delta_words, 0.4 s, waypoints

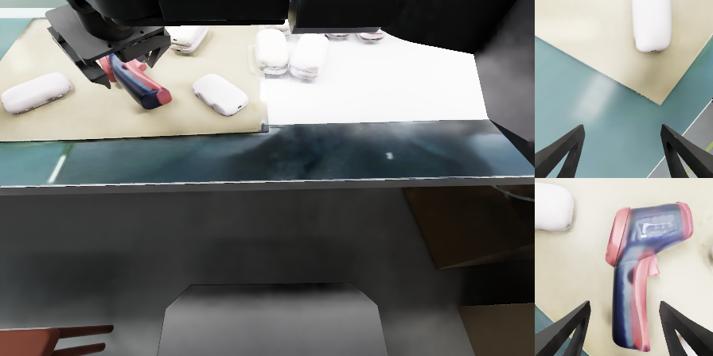R -205 226 316, -31 91 28, 69 1 72, 67. L -503 172 274, 20 97 14, 57 0 -82, 73. Base. Camera 279, 1 86 50, 100 -1 0

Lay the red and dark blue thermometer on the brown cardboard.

R right 13 up 49 near 12 tipaway 0 open 1 L right 0 open 1 B500500500
